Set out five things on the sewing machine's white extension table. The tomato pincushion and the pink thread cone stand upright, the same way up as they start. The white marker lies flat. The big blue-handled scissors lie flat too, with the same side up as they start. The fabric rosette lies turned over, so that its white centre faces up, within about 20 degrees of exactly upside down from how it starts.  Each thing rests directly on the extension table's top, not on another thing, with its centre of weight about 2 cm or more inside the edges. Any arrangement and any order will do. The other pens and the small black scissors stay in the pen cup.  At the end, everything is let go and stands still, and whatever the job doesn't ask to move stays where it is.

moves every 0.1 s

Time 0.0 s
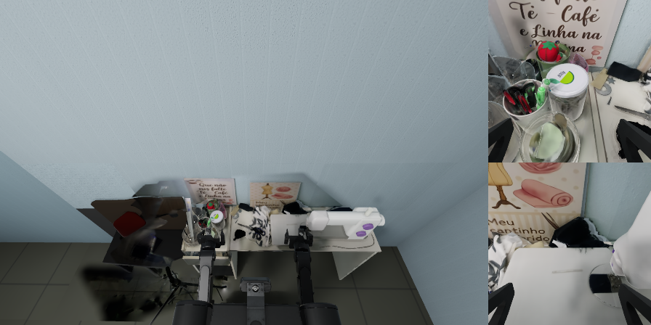C548 R564779372504535593600499497099e572791256 L447781373500538593600498500100e436791257

R493502503497496498500
R484504506494492496500
R478504511493488494493
R473505515491485493493
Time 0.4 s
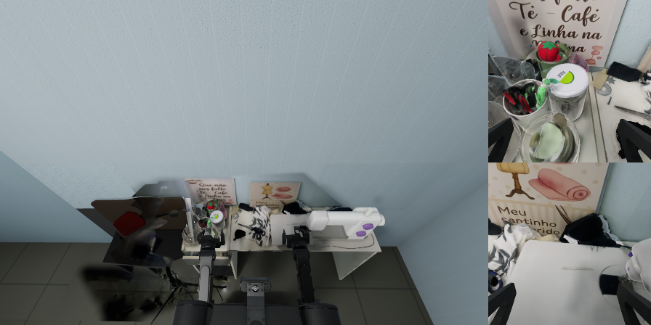C548 R558780374495544590599494509094e575790260 L447781373500538593600498500100e436791257

R472509516489484492492
R472509516490484492500
R472510515490485491493
R473512514489485491495
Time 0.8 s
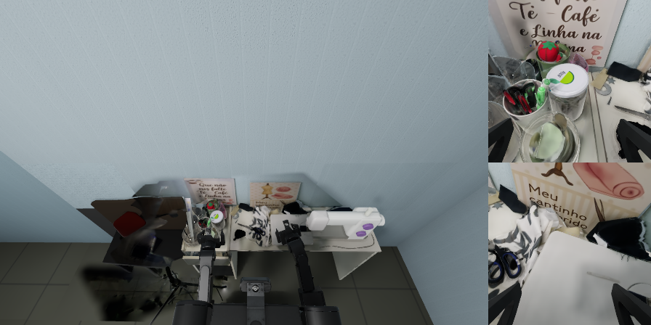C548 R546783378481558579594486532085e580788273 L447781373500538593600498500100e436791257

R472511514489485492493
R475511515489485491495
R473511515488485492493
R475511515488485491495
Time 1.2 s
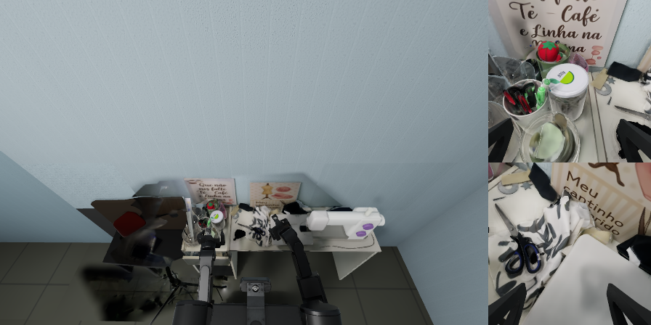C548 R535786383471572564582484555075e582784288 L447781373500538593600498500100e436791257

R474511515489485491493
R474512514489485491495
R473512513488485492493
R472512514488486492495
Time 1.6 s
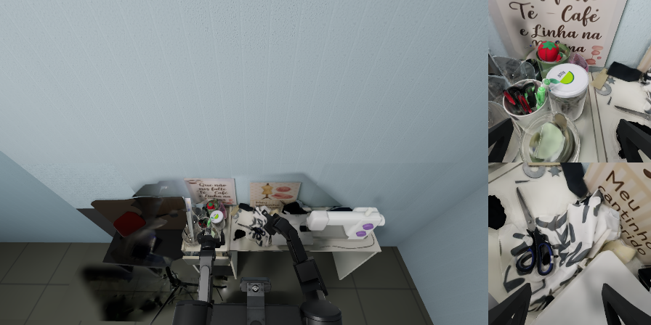C548 R525790388469583545566485573066e581776304 L447781373500538593600498500100e436791257

R469511514488485492493e491473545
R469512513488485492495e490469546
R474513514489485489493
R473513512488485490495
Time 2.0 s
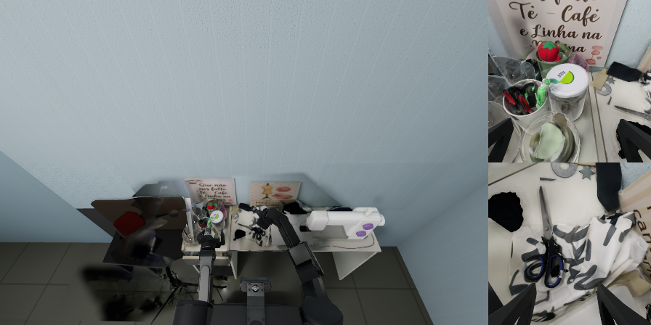C548 R514793392470592525546491588056e576765321 L447781373500538593600498500100e436791257

R468518510488488492493
R470522509489492492495e472467535
R477523504491493493500e477470528
R487522503495497493500
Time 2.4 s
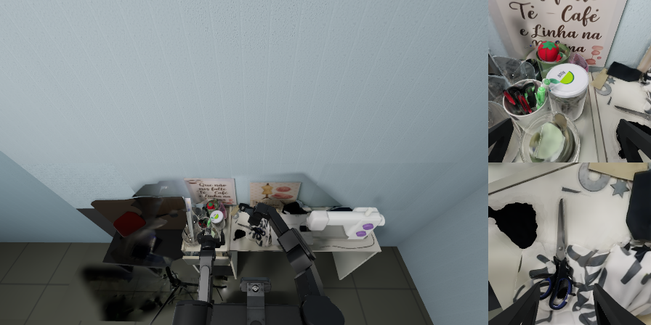C548 R502799395475596511534499594050e567755332 L447781373500538593600498500100e436791257

R490521501497501495500
R489519498498501496500
R489514498498501498500
R492511498
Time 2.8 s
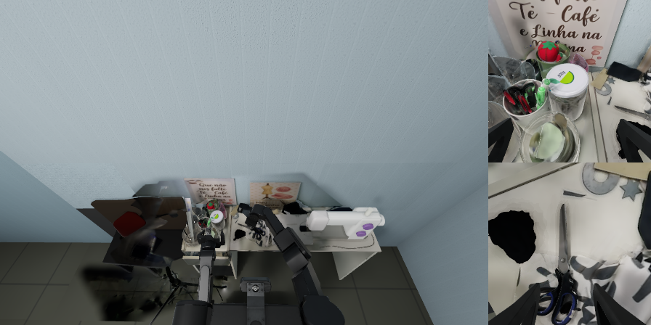C548 R499805395477597509536500593050e562754334 L447781373500538593600498500100e436791257

R494510499499500497500e494492506
R494509499499500497500e495491507
R496507501500500497500
R496505502
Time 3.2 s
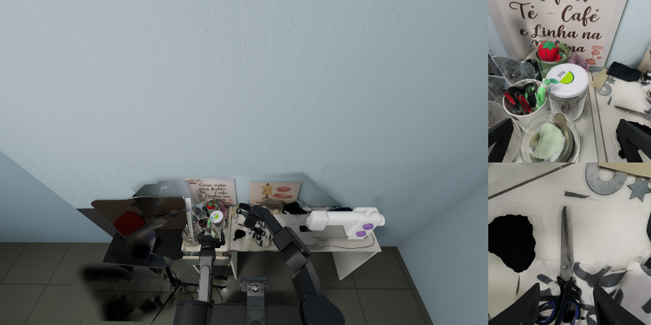C548 R497808395478597508538501593050e561753335 L447781373500538593600498500100e436791257

R494506499
R495504500
R497503500e495494505
R499502500
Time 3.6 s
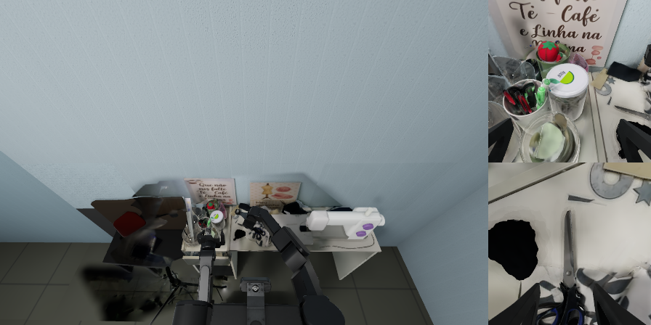C548 R495810394478597508537501593050e560752335 L447781373500538593600498500100e436791257

hold
R501499503
R501499503
R502500502
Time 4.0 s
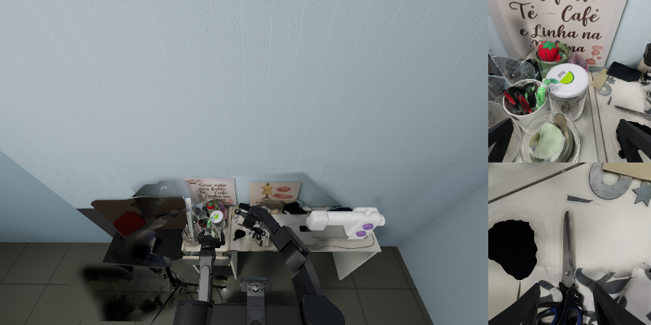C548 R496809395479597508537501593050e560751336 L447781373500538593600498500100e436791257

hold
hold
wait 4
R498506500500500499494
R497514500500499499494
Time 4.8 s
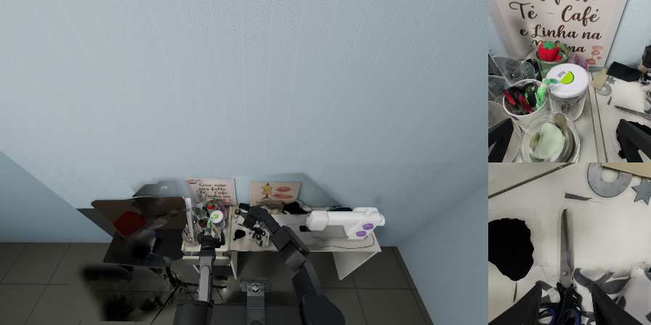C548 R496811395480598509537499593046e559751336 L447781373500538593600498500100e436791257

R495519499499498500493
R496518499
R498516500
R499509499
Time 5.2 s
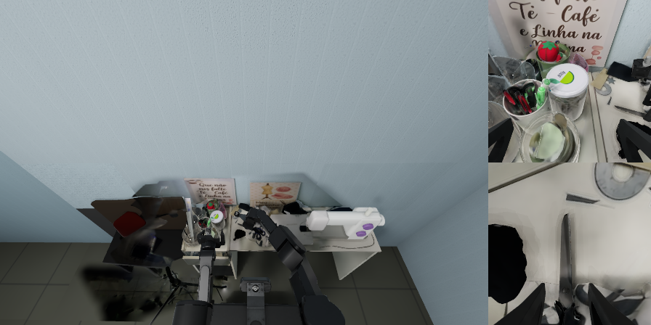C548 R494818395480598508536500593040e555750337 L447781373500538593600498500100e436791257

R498507499
R497507500
R497508499
R497505499
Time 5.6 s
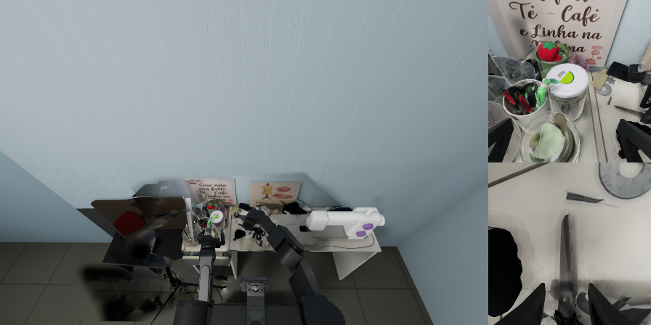C548 R494820395480598508536500593040e553749337 L447781373500538593600498500100e436791257

R498505500
R498505500
R498504499
R498504498
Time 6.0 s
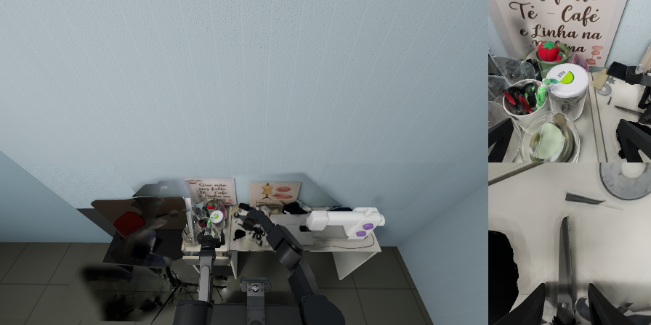C548 R494822396480598508536500593040e552748338 L447781373500538593600498500100e436791257

R499505498e496495503
R499505498e496495503
R502505497
R503505497
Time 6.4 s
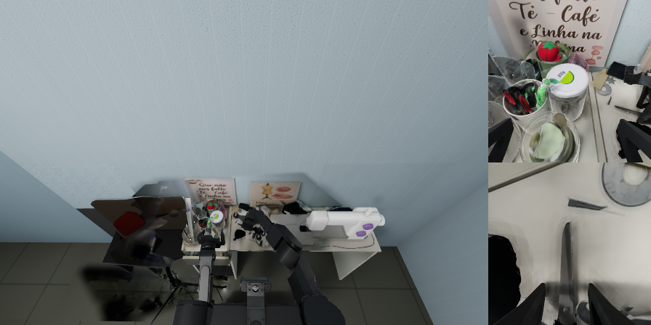C548 R493822396479597508535500594040e551747339 L447781373500538593600498500100e436791257

R502505498
R502505498
R502505498
R502504498
R503504498
R503504498
R502504498
R502503498
R502504498
R501503498
R501503498
R502503498
R502503498
R501502498
R500501498
R500501498499500500492
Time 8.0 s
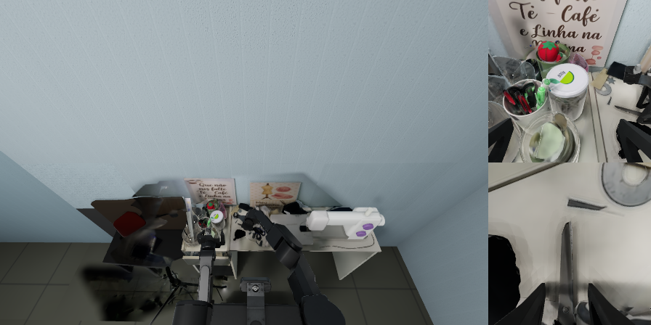C548 R493822396479597508536500593038e551747339 L447781373500538593600498500100e436791257

R500501498499500500492
R500501498499500500485
R500501498499500500485
R500501498499500500485
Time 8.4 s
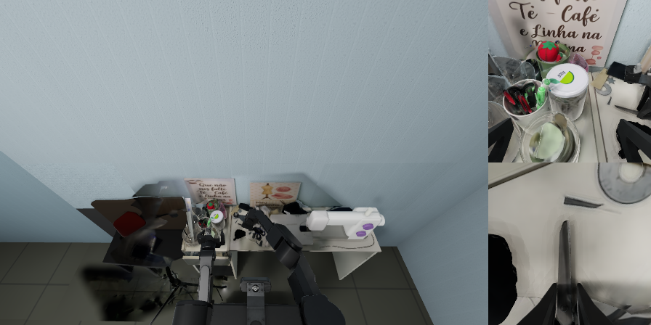C548 R493822396480598508536499593017e551747339 L447781373500538593600498500100e436791257

R500501498500500501488
R500501498500499501490
R498501497500499501491
R499501497499499500495
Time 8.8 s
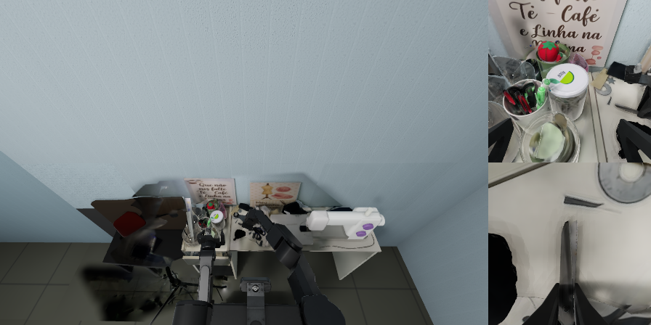C548 R493822396480598508536500593014e551747339 L447781373500538593600498500100e436791257

R498501498500500501495
R498497499500500501495
R499494500
R500483503
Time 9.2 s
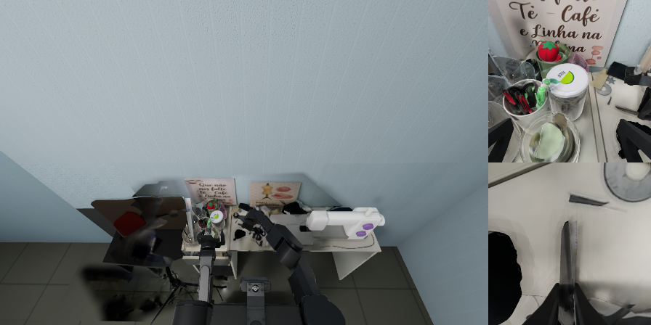C548 R493821395481598506536501593014e552747339 L447781373500538593600498500100e436791257

R501472508
R500459515503500502490
R499453517503500502490
R498462517504499502490
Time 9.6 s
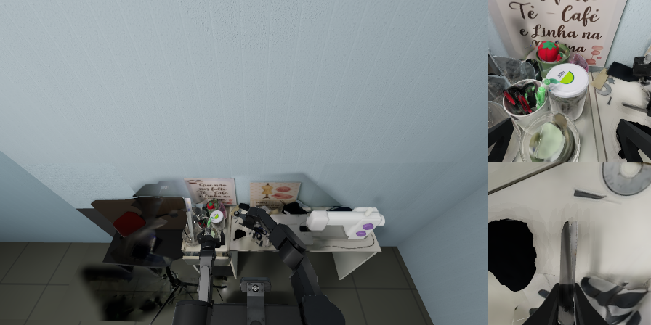C548 R495814394481598503535504593014e556748338 L447781373500538593600498500100e436791257

R497473517505500502490
R499483512504500501490
R499486510503500501490
R500487511503501501490
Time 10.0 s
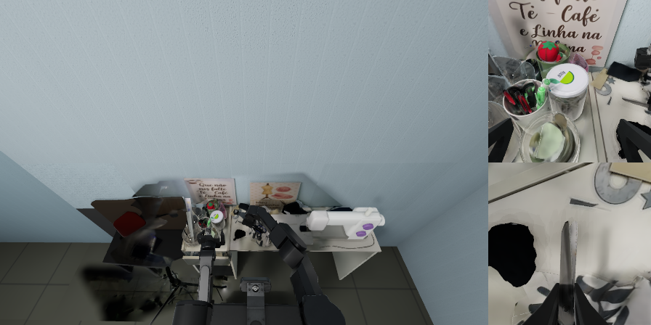C548 R494811395480598505535503594014e556747339 L447781373500538593600498500100e436791257

R500487511503501501490
R500488509
R500491507
R499496503
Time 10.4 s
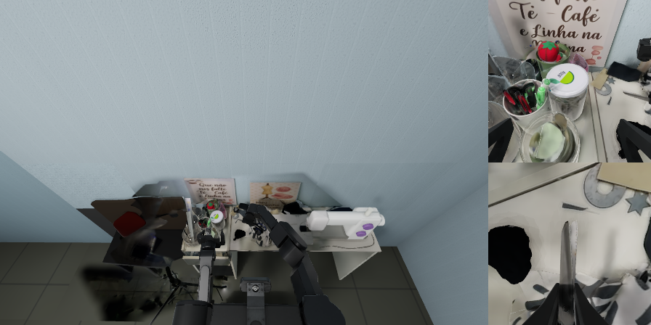C548 R494808397480598507535501594014e557745340 L447781373500538593600498500100e436791257

hold
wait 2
R508489503500499500490
R516480506500497500490
R526476510501496500490
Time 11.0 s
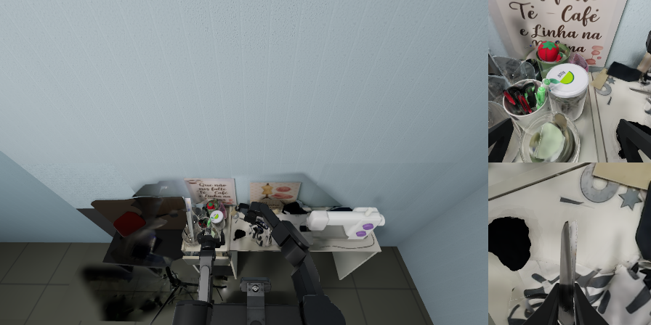C548 R498804399480598506532501595014e560744340 L447781373500538593600498500100e436791257

R530478509501495500490
R530482506501495500490
R533488504501495500490
R535492503501495501490
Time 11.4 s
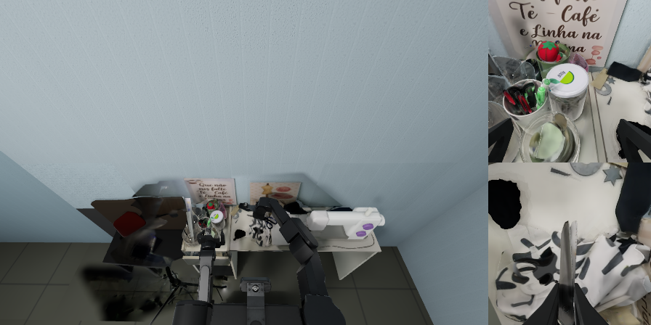C548 R511797401479598505525500597014e570740341 L447781373500538593600498500100e436791257

R537496502500495500490
R537497502500495500490e524488500
R536496503500496500490
R542499502500495497490
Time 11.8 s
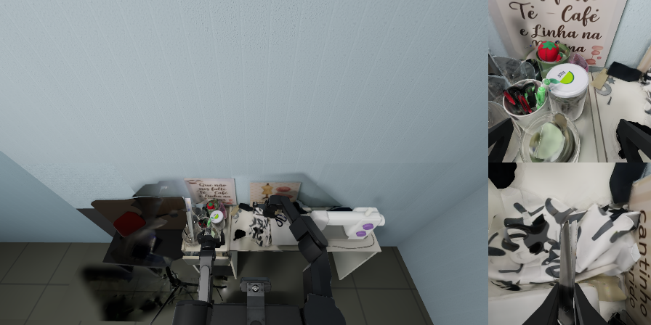C548 R523795402478597505518499598014e578737340 L447781373500538593600498500100e436791257

R540503500499495499490
R541506501499496498490
R541506502499498497490
R535511502499499498490
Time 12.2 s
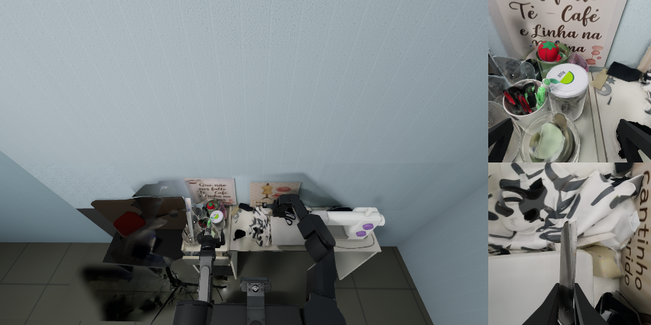C548 R538795402477597504509498600014e585733339 L447781373500538593600498500100e436791257

R527516502
R521518500497500498490
R518515500498500498490
R512513501
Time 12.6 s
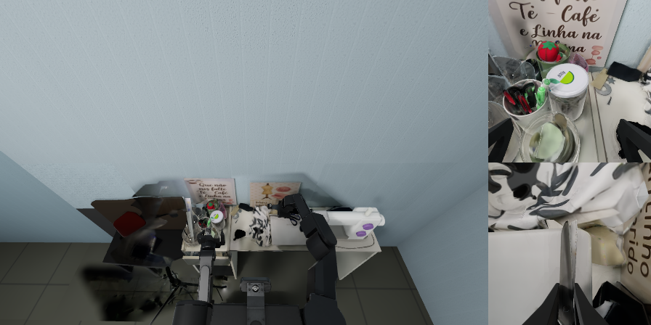C548 R545799403477597503508499600014e586730340 L447781373500538593600498500100e436791257

R507513499
R506513498
R504511499
R502511499
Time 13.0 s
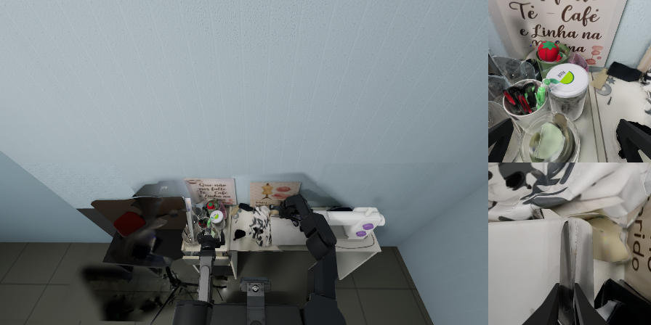C548 R548803404477597503508499600014e586730340 L447781373500538593600498500100e436791257

R501510499
R500510498
R500507498
R499505498e494495504
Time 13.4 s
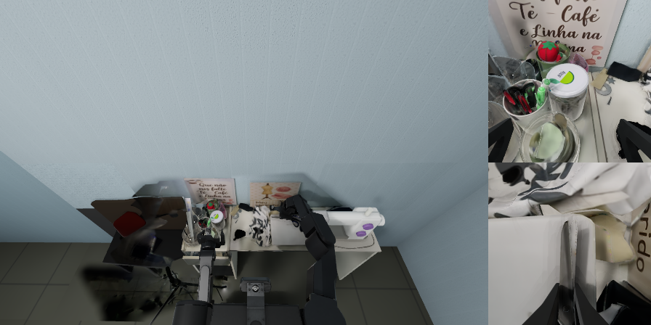C548 R548805403477597503508499600014e584729341 L447781373500538593600498500100e436791257

R498504499e494495504
R503503499499499497490
R501503499
R499503499
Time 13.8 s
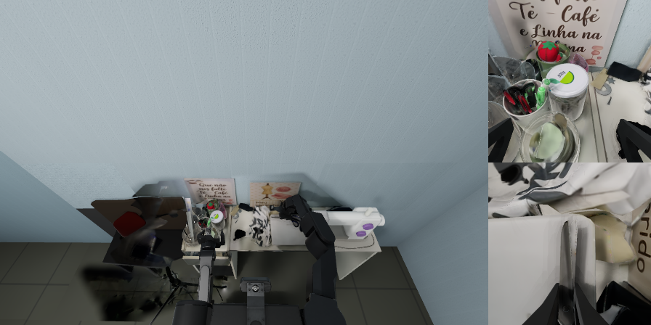C548 R549805403478598503508499600014e584728341 L447781373500538593600498500100e436791257

R498502499
R499501499
hold
hold
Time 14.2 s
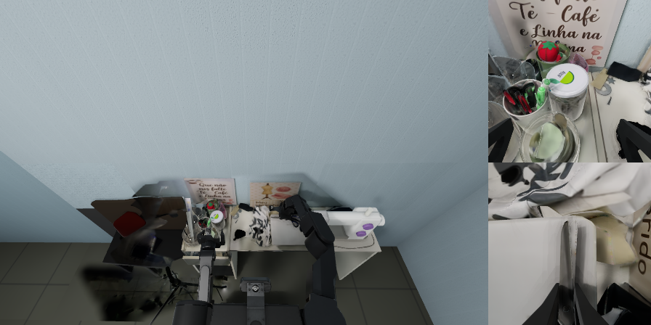C548 R548806403478598502508499600014e583728342 L447781373500538593600498500100e436791257

hold
hold
R499500500500500500521
R499500500500500500521
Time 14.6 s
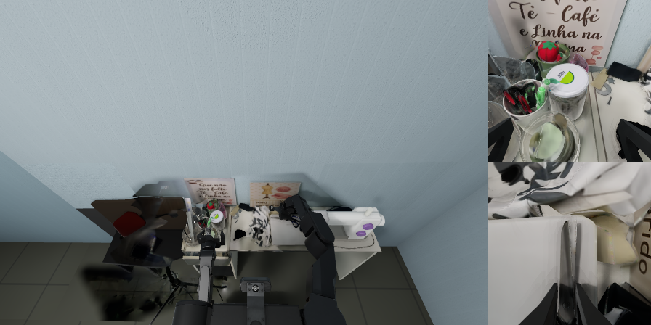C548 R548806403479598502508500600024e583728342 L447781373500538593600498500100e436791257

R499500500500500500517
hold
hold
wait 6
R500491500
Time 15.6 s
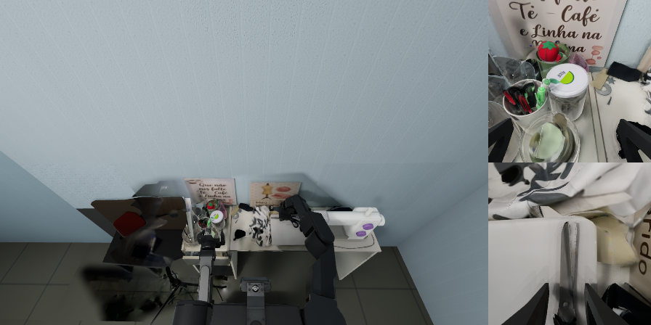C548 R548806403479598502508500600033e584728341 L447781373500538593600498500100e436791257

R500481500
R492470495501499505505
R487462489502500510505
R482477480503499513510
